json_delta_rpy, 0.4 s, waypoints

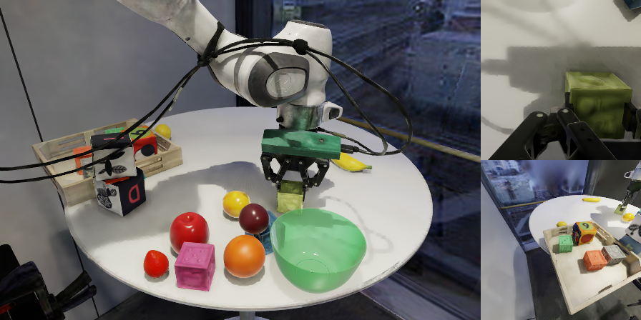R 671 -135 36, -1 1 -100, -56 83 2, 48. Camera 185 -490 448, 60 64 -48, 72 -69 0

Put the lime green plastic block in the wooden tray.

{"arm": {"position": {"x": -15.7, "y": 22.6, "z": 84.1}, "rotation": {"roll": -0.3, "pitch": -0.5, "yaw": 1.8}, "grip": 0.09}}
